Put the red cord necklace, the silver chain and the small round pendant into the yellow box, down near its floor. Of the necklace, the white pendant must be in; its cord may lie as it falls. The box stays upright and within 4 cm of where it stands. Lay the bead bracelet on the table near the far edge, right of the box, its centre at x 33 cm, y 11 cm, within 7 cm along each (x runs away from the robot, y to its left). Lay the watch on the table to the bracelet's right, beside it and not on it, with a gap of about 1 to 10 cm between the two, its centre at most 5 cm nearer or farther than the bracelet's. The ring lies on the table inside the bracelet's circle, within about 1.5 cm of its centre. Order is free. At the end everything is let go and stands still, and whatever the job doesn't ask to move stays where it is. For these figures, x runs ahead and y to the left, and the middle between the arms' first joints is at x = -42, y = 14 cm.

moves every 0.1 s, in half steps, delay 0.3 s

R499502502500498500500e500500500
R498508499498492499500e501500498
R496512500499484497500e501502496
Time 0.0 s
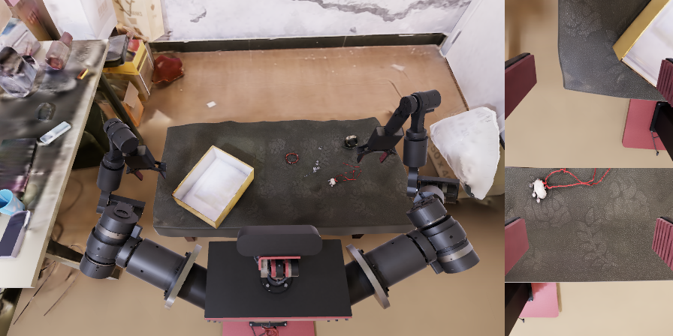C562 R614773406498600501600502501087e641742360 L390771388502600502600498506087e364744347

R490518505499474497500e501502496
R486526508499466497500e504502495
R484530509499462497500e505504493
R480534508499456497500e503504492
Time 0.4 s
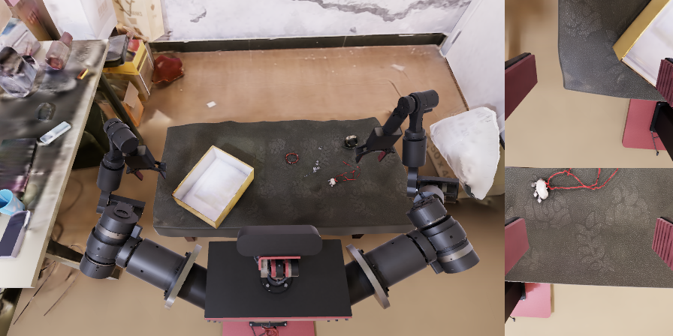C562 R613775408499600501599501511087e641742360 L390771388501600502600498506087e364744347

R478540509499452497500e505504493
R476544508499448497500e505504491
R475548505499444497500e505504491
R471552504498442499500e505504491
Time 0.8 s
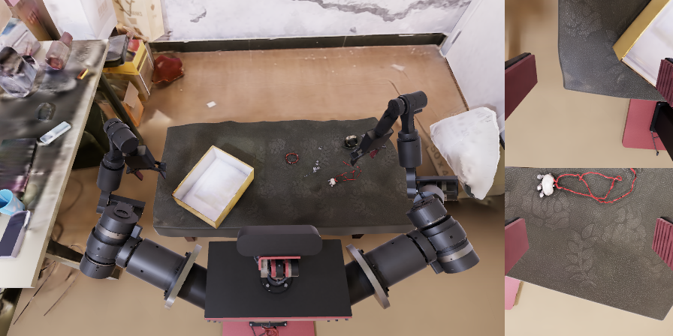C562 R608781411499600502591500542087e641742360 L390771388501600502600498506087e364744347

R471554502498440499500e505502491
R473556498497438497500e505502493
R472558494497440497500e505502493
R474560490497442497500e507502492
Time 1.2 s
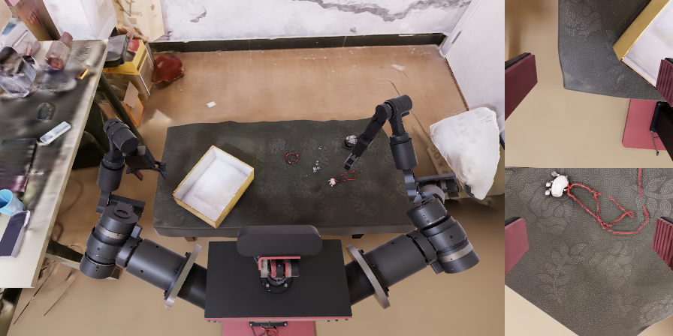C562 R601790414499600503563498578087e642743358 L390771388501600502600498506087e364744347

R476558489499442497500e507502492
R479556488498444499500e507502492
R480554486496448499500e507500494
R485554484497452497500e506500496
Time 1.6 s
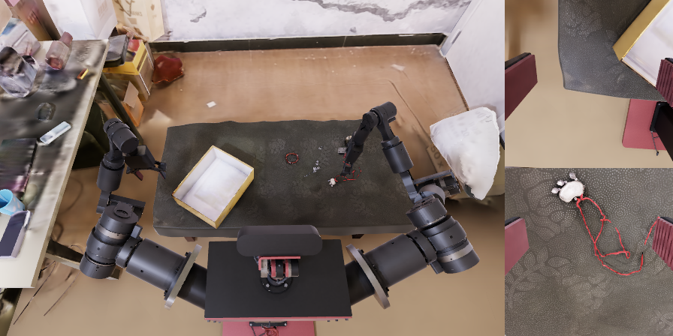C562 R595801414499600503520497598087e643743357 L390771388501600502600498506087e364744347

R487548482497456497500e507500494
R489542483496462499500e506500496
R491538484498468499500e507500494
R495532483498474499500e507502494
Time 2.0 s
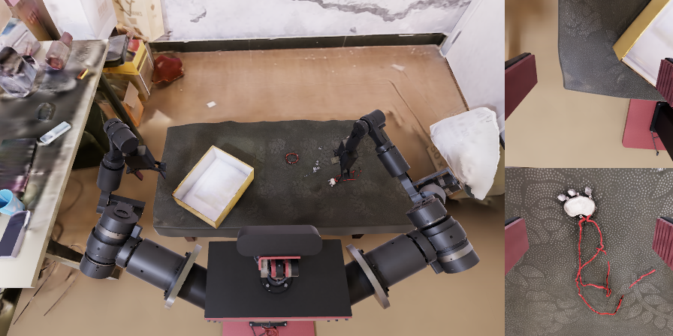C562 R590812413499600502480498598087e644743356 L390771388501600502600498506087e364744347

R499524485498482499500e503502497
R503514491499492497500e501500498
R505508493e500500500
R505504493
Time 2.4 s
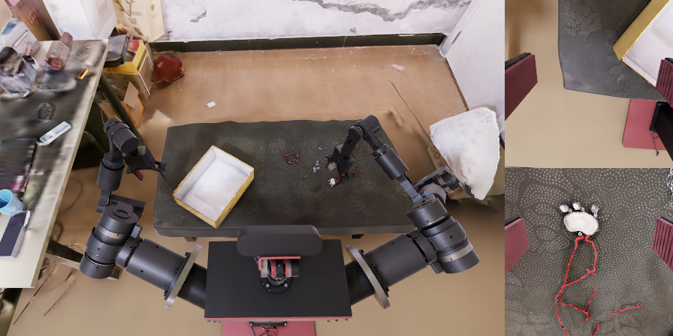C562 R587818411498600502457498590087e644743355 L390771388501600502600498506087e364744347

R505504493
R505504493
R507504494
R504502495
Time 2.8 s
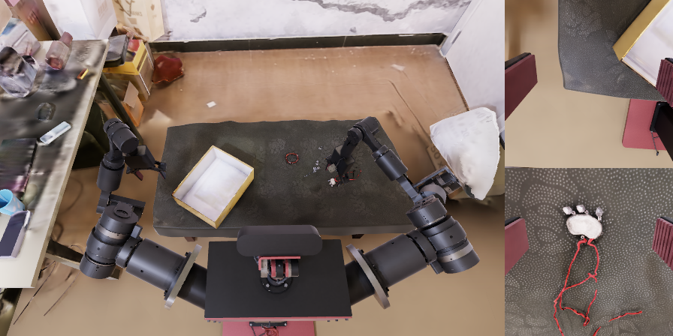C562 R587819410499600502455498589087e645743355 L390771388501600502600498506087e364744347

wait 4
R504510501500500500464
R506518502500500500464
R506520500498500499474
R506520500498500499493
R506522500500502500505
R506522500
R506520500
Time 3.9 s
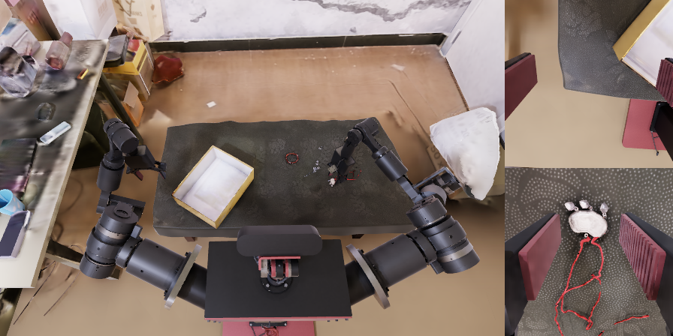C562 R589823411500600501455499589047e645744354 L390771388501600502600498506087e364744347

R506518500
R504512500
R501512498
R500514500
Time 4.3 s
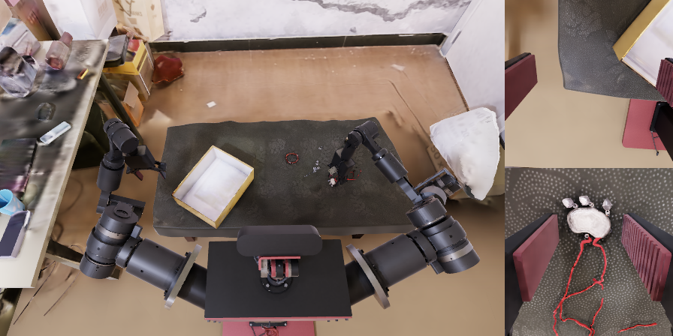C562 R590827411500600501456499590049e645745353 L390771388501600502600498506087e364744347

R500512500
R500508500
R500502500500500500496
R500500500500500500495
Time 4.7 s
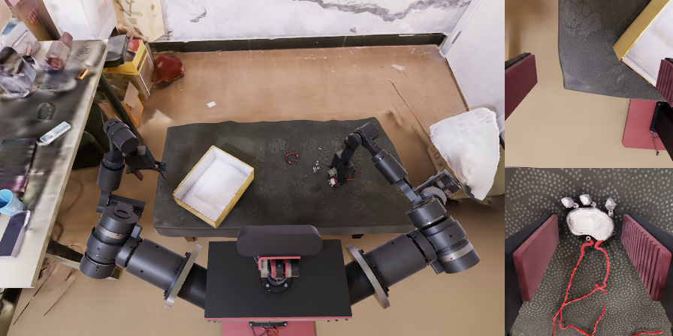C562 R590829411500600501456499590049e645745352 L390771388501600502600498506087e364744347

R500500500500500500489
R499498502500500500491
R500498500500500500488
R499498502501500503492
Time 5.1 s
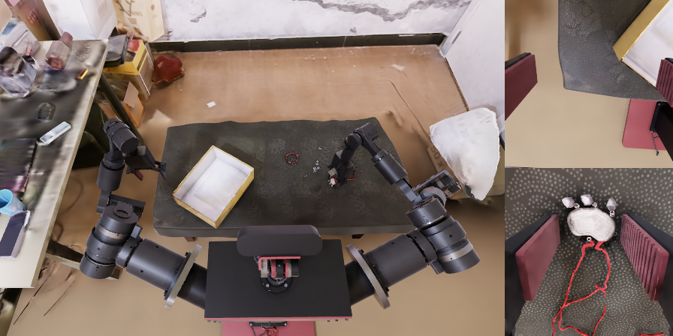C562 R590830410500600501456500590045e645745352 L390771388501600502600498506087e364744347

R499498502502502501486
R500500500500502500488
R499500502500500500491
R499500504502500501493
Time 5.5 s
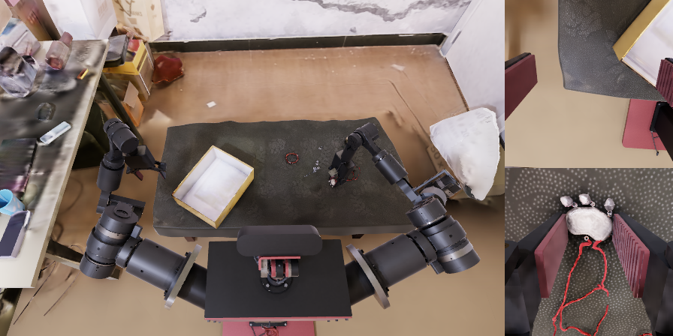C562 R591829410500600500456500590034e645745352 L390771388501600502600498506087e364744347

R499500504502500501493
R499500504502500501493
R499490504
R499478504
R499474502
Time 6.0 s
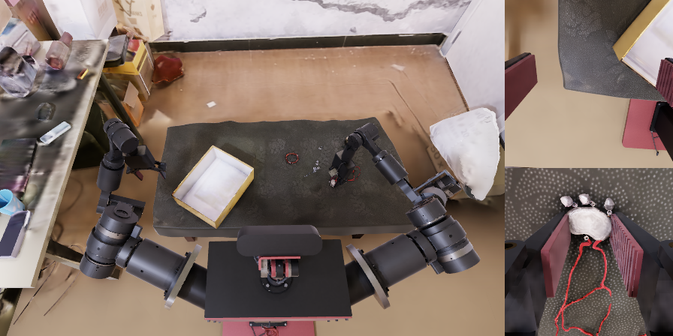C562 R591829410500600500456500590031e646745352 L390771388501600502600498506087e364744347

R499472502
R499484502
R499494502
hold
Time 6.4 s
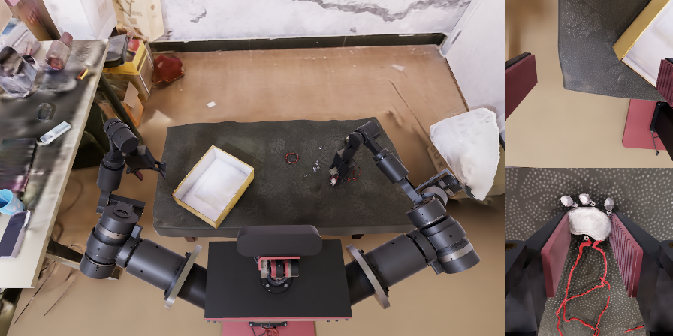C562 R591826410500600500456500590030e646744352 L390771388501600502600498506087e364744347

hold
hold
R490478505499504502490e497494509
R466416517499516508490e486482531
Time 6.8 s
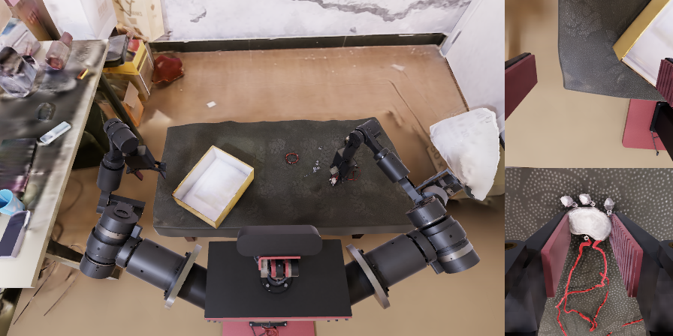C562 R591824410500600501456499590030e646744353 L390771388501600502600498506087e364744347

R445346527500528513504e473464554
R440302525501532515500e468450569
R449296511501528515500e466444568
R468324501502522511500e470446557
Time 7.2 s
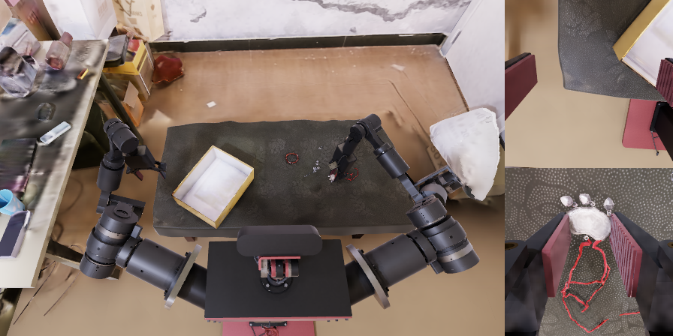C562 R586813411496600499465499594030e644741357 L390771388501600502600498506087e364744347

R484386498502512505500e482462536
R494452500e492484516
R497490501502500501490
R500500500500500500504
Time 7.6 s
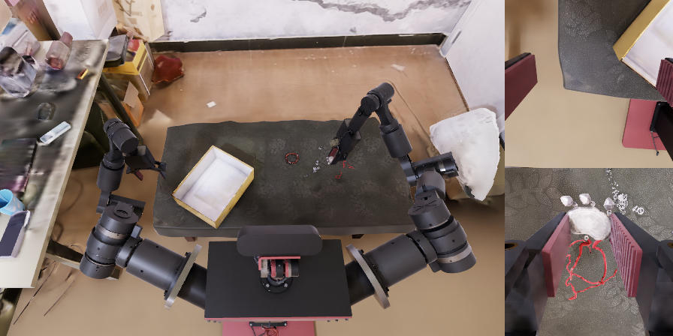C562 R578775413487599501485497599030e638732369 L390771388501600502600498506087e364744347

hold
hold
hold
hold
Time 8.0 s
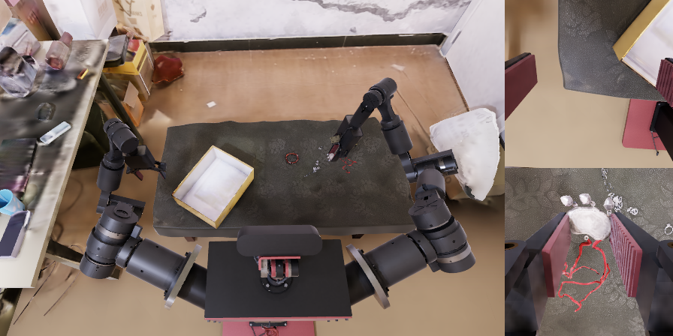C562 R577772413487599502485496599030e637729371 L390771388501600502600498506087e364744347

hold
R485498505499504504500e491502501
R440496518498512510500e462504509
R379490534496520518500e420502519
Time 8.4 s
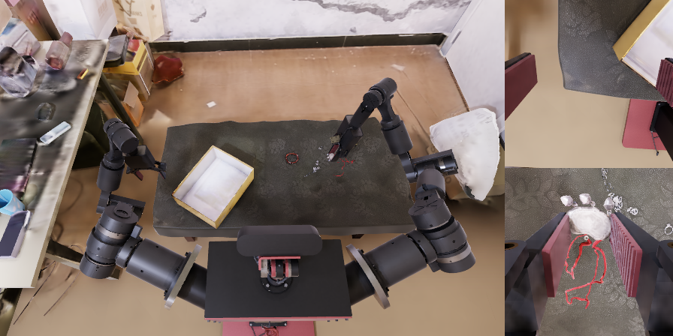C562 R577772413487599502485496599030e636729371 L390771388501600502600498506087e364744347

R324480537494526523500e381494526
R282470530492530523500e352482526
R252464513491528518490e328464520
R238456488493524514504e319446505
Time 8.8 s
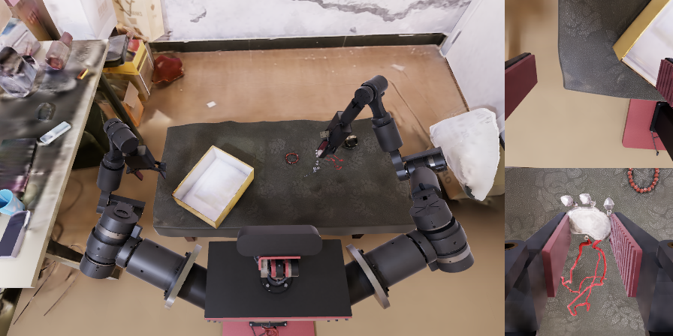C562 R560770418478598501498498600030e625729374 L390771388501600502600498506087e364744347

R243452462495520507500e319430488
R264452440500516500500e329422473
R295456426505510498500e351422458
R337464427510506497500e381432452
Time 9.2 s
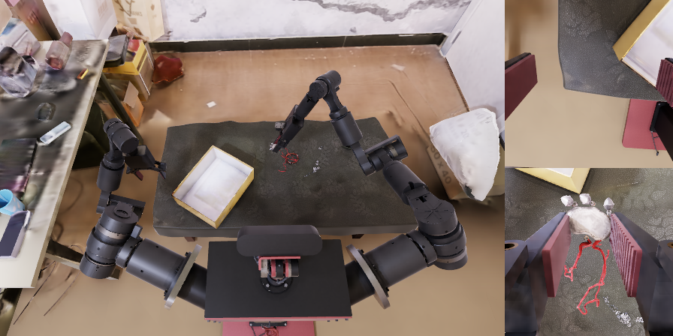C562 R510763419467594502521506597030e592721376 L390771388501600502600498506087e364744347

R384474438510506495500e413446457
R432484458508502496500e447466470
R474494484e479486488
R494500498
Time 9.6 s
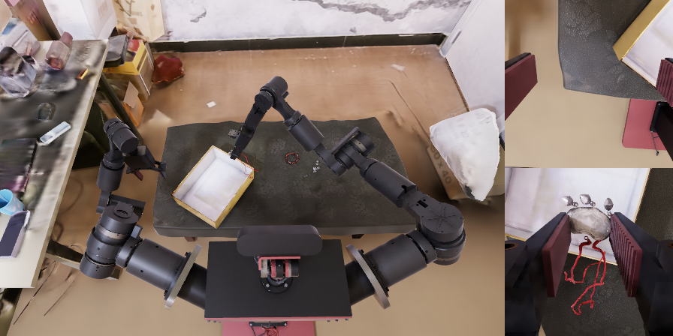C562 R471755406469595508531503595030e564707369 L390771388501600502600498506087e364744347

hold
hold
hold
hold
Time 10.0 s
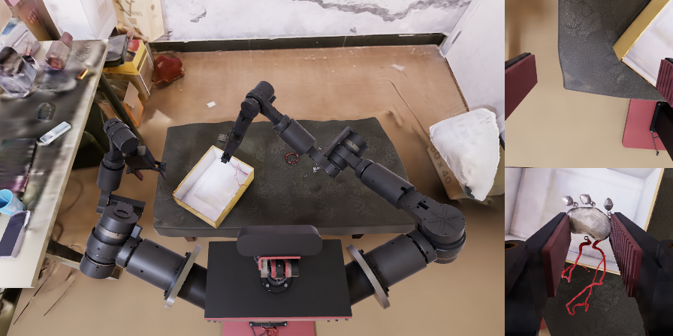C562 R465754402470595510531500595030e558704366 L390771388501600502600498506087e364744347

hold
hold
hold
R497516503e501504498
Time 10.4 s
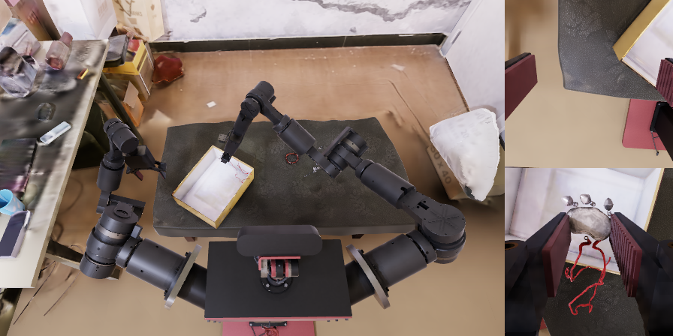C562 R465754402470595510531500595030e558704366 L390771388501600502600498506087e364744347

R490558509497502501500e502522494
R484610513e505542487
R486658514e508560479
R493690508e510568474
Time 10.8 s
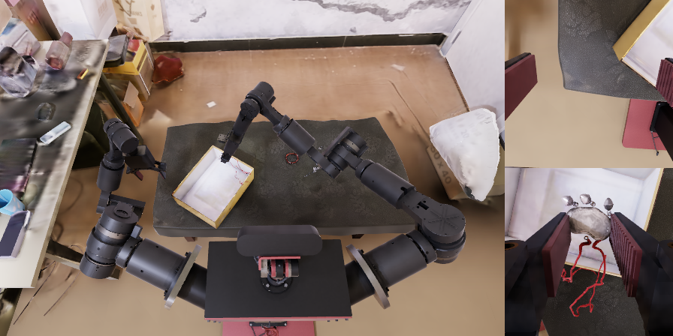C562 R464756403469595510532500595030e559705365 L390771388501600502600498506087e364744347

R503704499e512572468
R513700488e513568466
R519678477e512560468
R520640475501498498500e510546474
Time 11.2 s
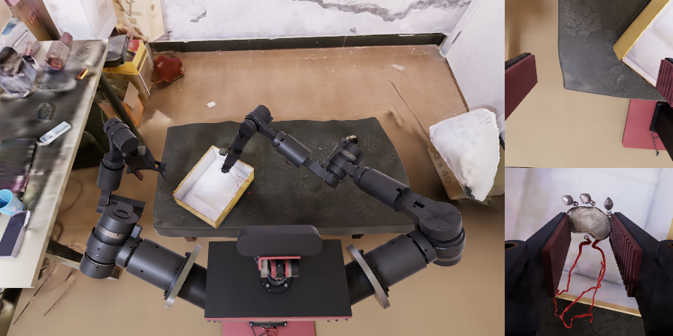C562 R461789407469594510532500595030e560717361 L390771388501600502600498506087e364744347

R515586482e504526482
R508534490e501510492
R501506496
hold
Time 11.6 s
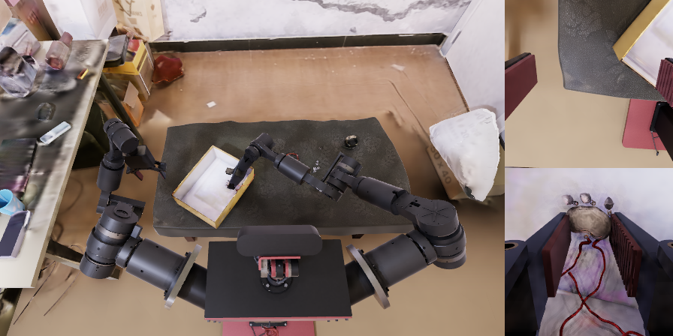C562 R465823403470595510532500595030e563728356 L390771388501600502600498506087e364744347

hold
hold
hold
hold
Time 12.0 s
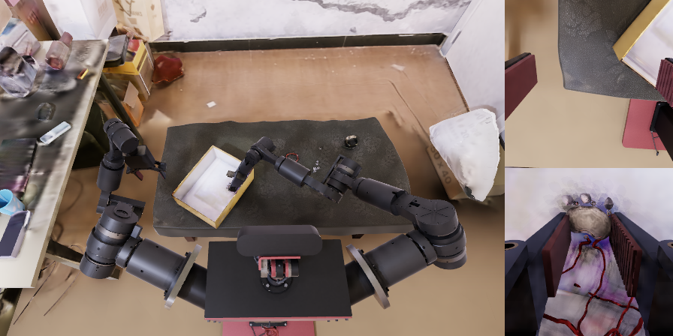C562 R465825403470595510532500595030e563729355 L390771388501600502600498506087e364744347

hold
R500500500500500500524
R500500500500500500524
R500500500500500500517
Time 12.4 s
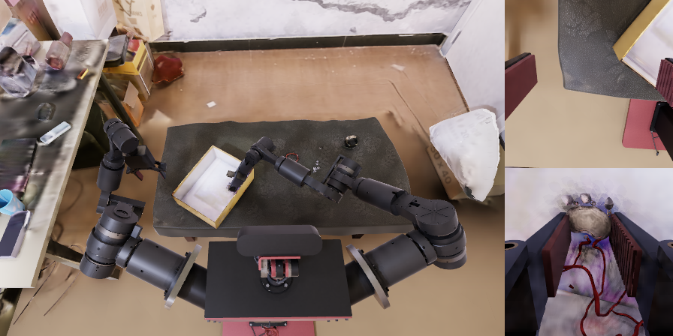C562 R465825403470595510532500595030e563729355 L390771388501600502600498506087e364744347

hold
hold
hold
hold
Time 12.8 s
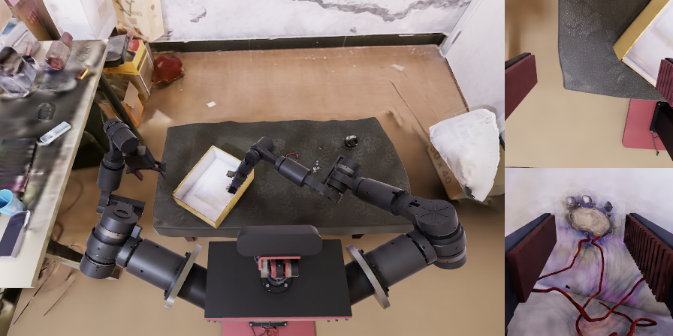C562 R465825403470595510532500595052e563729355 L390771388501600502600498506087e364744347

hold
hold
hold
hold
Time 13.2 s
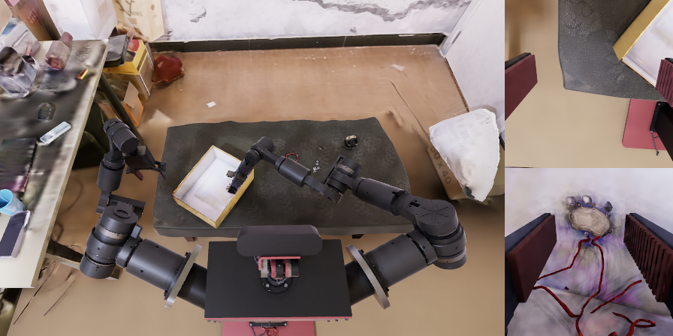C562 R465825403470595510532500595052e563729355 L390771388501600502600498506087e364744347

hold
hold
hold
R497480503e496492505
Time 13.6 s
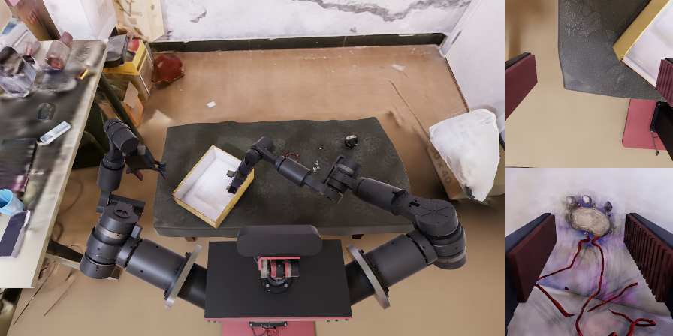C562 R465825403470595510532500595052e563729355 L390771388501600502600498506087e364744347

R490426509498502499500e496478516
R485364512e498464527
R488322508e504456536
R499316502e508456537
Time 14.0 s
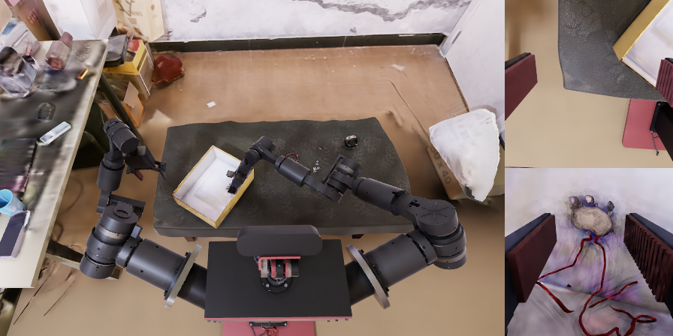C562 R465822402471595509532500595052e563728356 L390771388501600502600498506087e364744347

R508344495e508460531
R508400495504498501500e506474519
R504460500e504490508
R502492501
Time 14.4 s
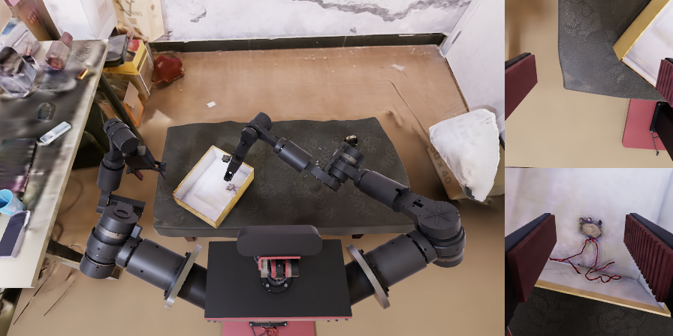C562 R464788403471595509532501595052e562719362 L390771388501600502600498506087e364744347

hold
hold
hold
R506504502e502500501
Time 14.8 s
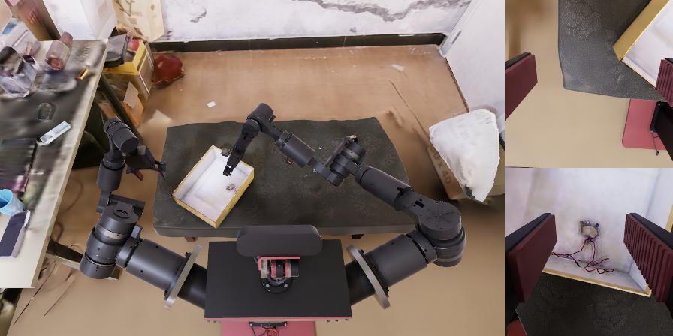C562 R465778403470595511532499595052e564717364 L390771388501600502600498506087e364744347

R517510511501494498500e511504506
R536520524501490496500e521508512
R554530537502488494500e534514517
R572540546505482493500e547518522
R588548550505478491500e559524524
R605556552504476489500e568524523
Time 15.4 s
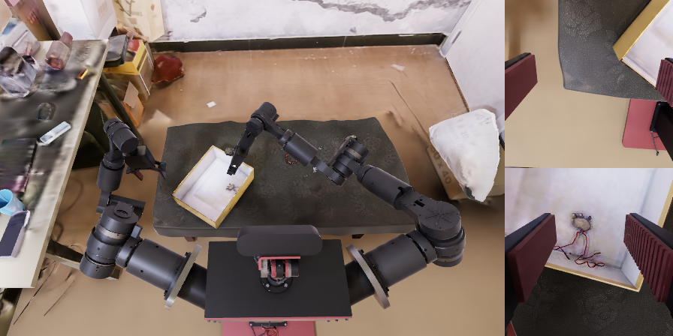C562 R470781406471595510526498597052e567718366 L390771388501600502600498506087e364744347

R617560552504474489500e575526522
R631562551504472489500e584526521
R639562545503470486500e589524518
R645562539504470484500e589520514
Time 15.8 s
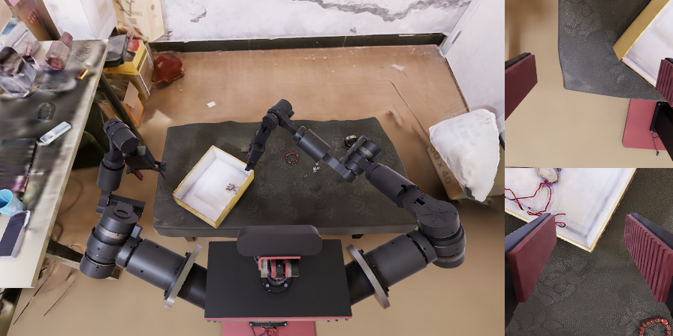C562 R489791416476597509507493599052e579723370 L390771388501600502600498506087e364744347

R648560532501468485500e593518509
R649556523501466485500e594514505
R646550516499470485500e591510502
R640546507499470487500e584508497
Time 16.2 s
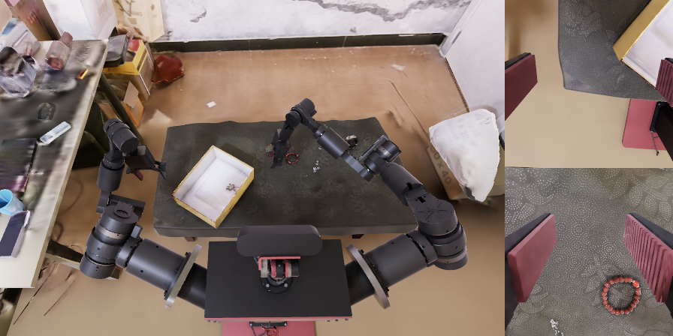C562 R517804425483598507481490598052e597727374 L390771388501600502600498506087e364744347

R631540504498470489500e581504494
R618534499498474489500e570500494
R601526497497478490500e560498494
R583518495496482492500e547498494
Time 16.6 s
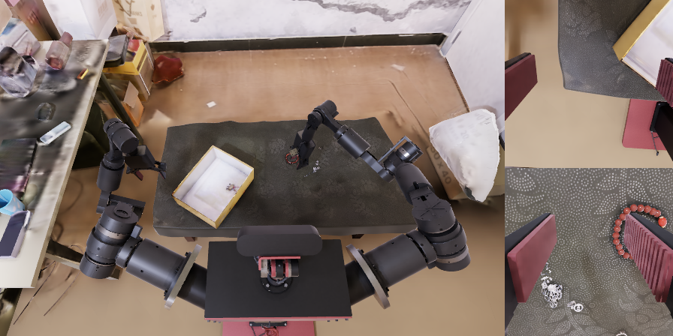C562 R547814428492600504455493589052e615729374 L390771388501600502600498506087e364744347

R562512495498488495500e534498495
R536508496499494497500e520498497
R513504499e506498500
hold
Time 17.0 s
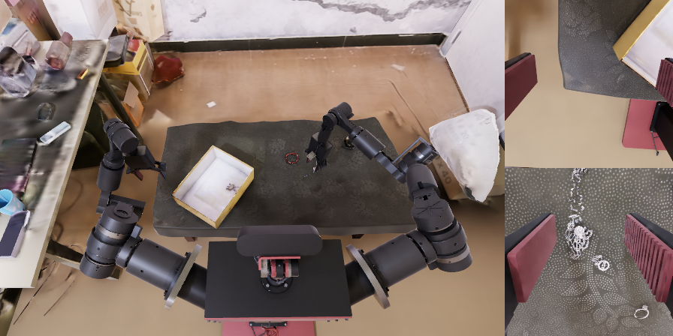C562 R566819427498600501441498581052e627729373 L390771388501600502600498506087e364744347

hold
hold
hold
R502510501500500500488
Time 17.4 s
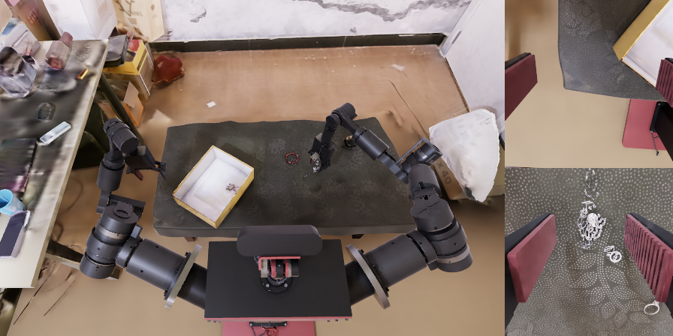C562 R569820427499600501440499580052e629729372 L390771388501600502600498506087e364744347

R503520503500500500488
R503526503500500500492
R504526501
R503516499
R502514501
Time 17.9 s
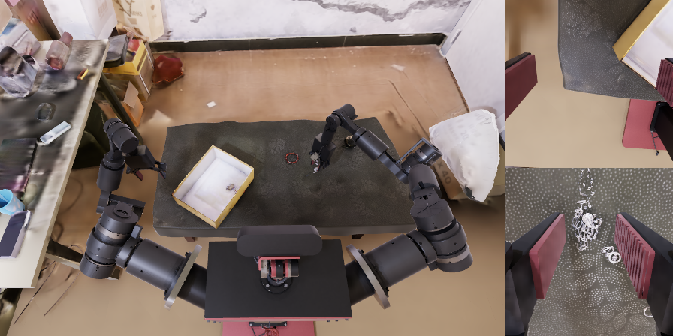C562 R569822428499600501439498579038e629730372 L390771388501600502600498506087e364744347

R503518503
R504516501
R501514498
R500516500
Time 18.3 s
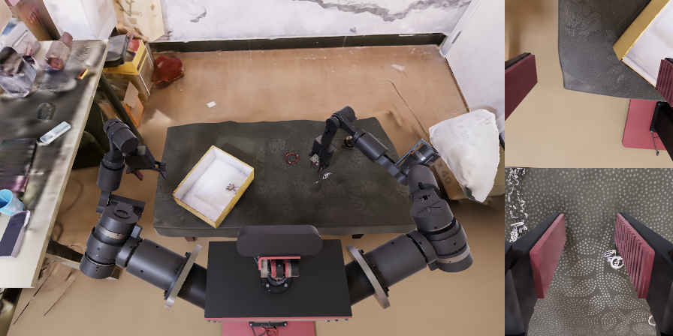C562 R570826428499600501439498579038e629731371 L390771388501600502600498506087e364744347

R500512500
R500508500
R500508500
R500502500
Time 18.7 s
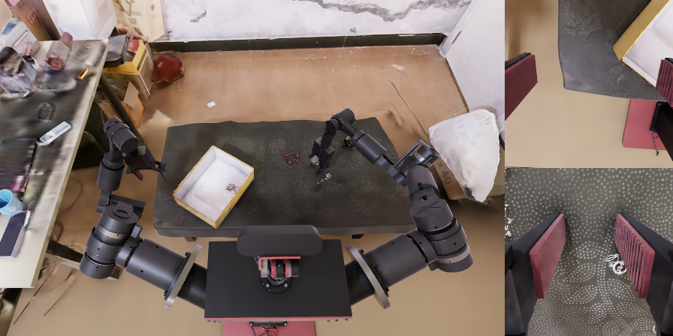C562 R570829428499600501439498580038e628732371 L390771388501600502600498506087e364744347

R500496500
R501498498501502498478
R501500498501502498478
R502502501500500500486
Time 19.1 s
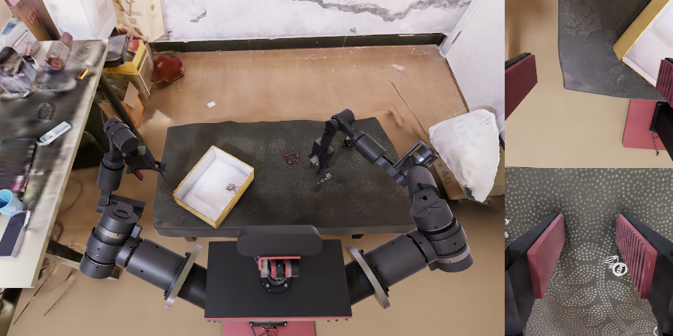C562 R570829428499600501439498580040e628732371 L390771388501600502600498506087e364744347

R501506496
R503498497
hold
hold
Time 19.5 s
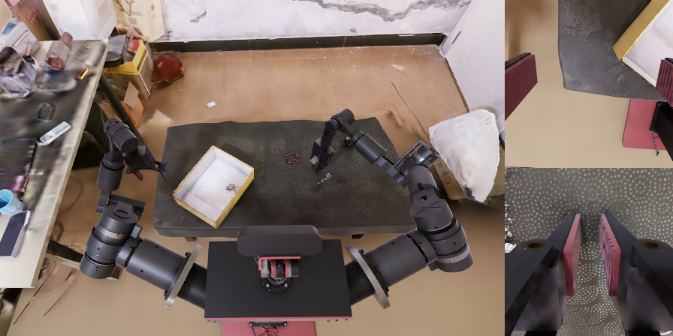C562 R570829428499600501440498580015e628732371 L390771388501600502600498506087e364744347

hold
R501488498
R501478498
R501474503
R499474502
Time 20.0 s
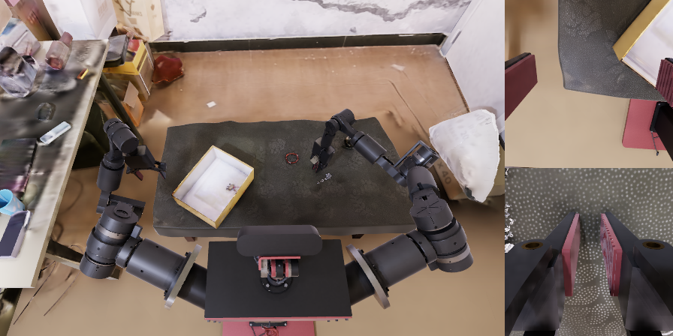C562 R570829427499600501440499580016e628732371 L390771388501600502600498506087e364744347

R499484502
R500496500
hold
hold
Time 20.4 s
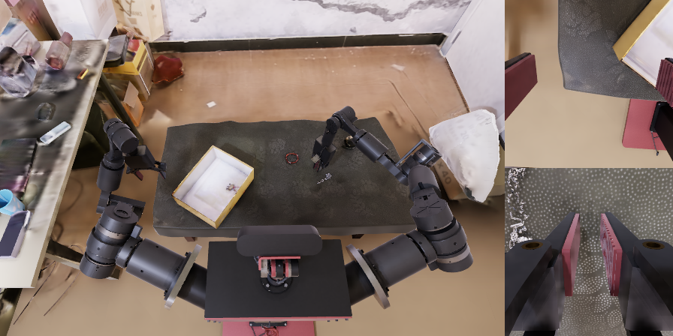C562 R571824427500600501440499580016e629731371 L390771388501600502600498506087e364744347

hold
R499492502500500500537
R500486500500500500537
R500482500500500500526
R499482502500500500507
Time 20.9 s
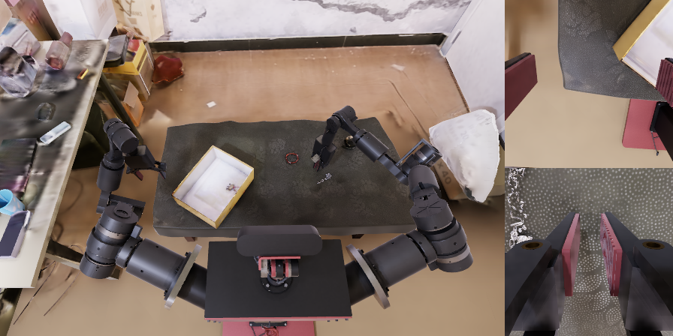C562 R571824427500600501440499580021e630730372 L390771388501600502600498506087e364744347

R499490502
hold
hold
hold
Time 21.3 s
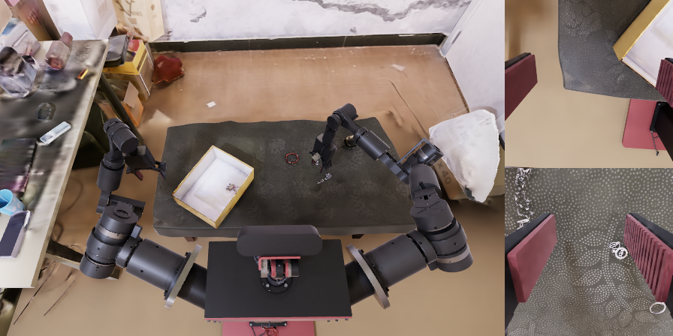C562 R571821427500600500440499580052e630729372 L390771388501600502600498506087e364744347

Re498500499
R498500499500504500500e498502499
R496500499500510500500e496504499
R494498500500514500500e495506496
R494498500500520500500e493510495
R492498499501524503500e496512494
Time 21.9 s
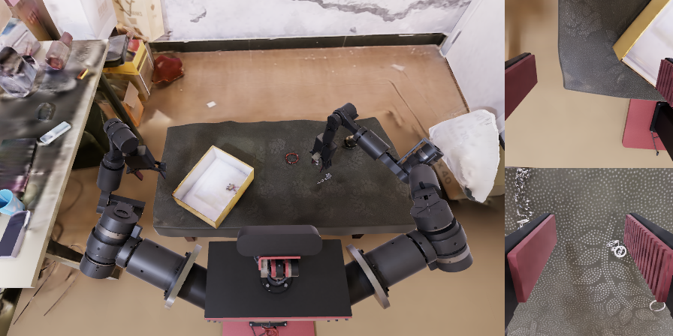C562 R571820427500600501442499581052e630729372 L390771388501600502600498506087e364744347

R492498499501526503500e495514492
R492498499502530501500e490514492
R490498498501534503500e490516492
R490498498501538503500e489518490
